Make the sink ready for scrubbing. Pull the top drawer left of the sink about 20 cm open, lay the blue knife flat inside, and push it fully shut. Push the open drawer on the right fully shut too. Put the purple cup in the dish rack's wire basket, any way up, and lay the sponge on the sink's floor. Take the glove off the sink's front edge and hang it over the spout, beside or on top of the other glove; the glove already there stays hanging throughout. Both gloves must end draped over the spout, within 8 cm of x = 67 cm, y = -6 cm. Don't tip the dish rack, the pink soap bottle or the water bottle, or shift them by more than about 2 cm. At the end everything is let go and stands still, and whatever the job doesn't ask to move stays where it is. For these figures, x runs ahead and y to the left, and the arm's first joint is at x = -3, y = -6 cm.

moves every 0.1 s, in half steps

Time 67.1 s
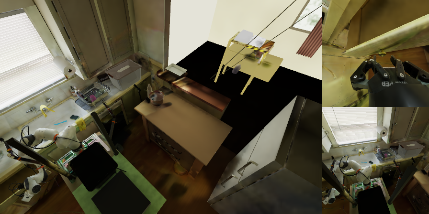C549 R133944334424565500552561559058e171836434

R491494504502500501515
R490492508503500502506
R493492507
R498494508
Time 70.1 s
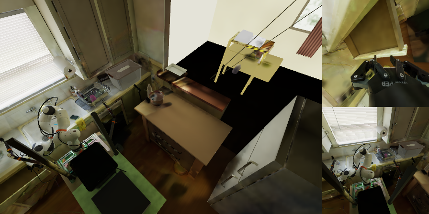C549 R154911385456583465579554529050e210807507

R453446661499540474500
R454446657499540474500
R456448649501540475500e617398480
R460454635500536477495e601414477
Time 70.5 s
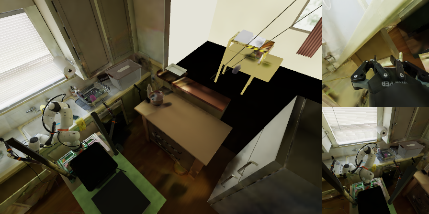C549 R146903409460588473589544512050e229796511

R461456621499534478495
R461458614498532480500
R458456615497534482500
R455460620499534483500
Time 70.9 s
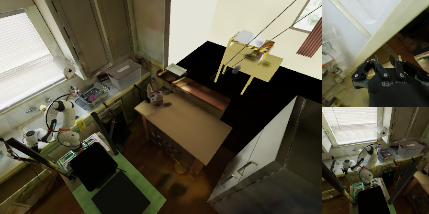C549 R142897426466591477594534497045e242791511

R455464625499536483500
R462470631500536481500
R467474635497538482500
R476480640494538487500
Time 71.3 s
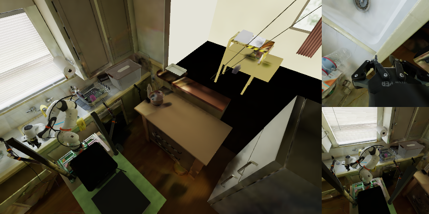C549 R138894445471594484595526480045e251791511

R483484644489538491500
R496494645487538494500e575532515
R506502644486536496500e577536516
R513512639483536497496
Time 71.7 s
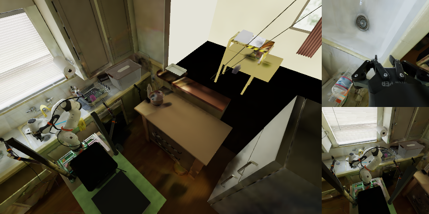C549 R139894467471595486590522463045e262793512

R520518636483534497500
R523522636483534497490
R523524636485534498494
R523526638485534498495
